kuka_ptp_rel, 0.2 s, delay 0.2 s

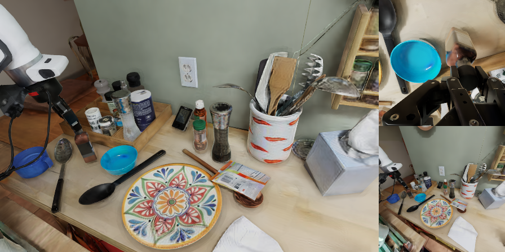R joints -5 -41 21 -171 12 144 18, 341 50 163, 20 -7 -98, 28 96 -1, 27. Camera 35 -551 535, 68 44 -58, 49 -87 -8

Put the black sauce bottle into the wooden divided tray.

PTP_REL {A1 2.79, A2 2.06, A3 0.34, A4 2.60, A5 -0.07, A6 -0.11, A7 -1.79}
GRIP(0.0)
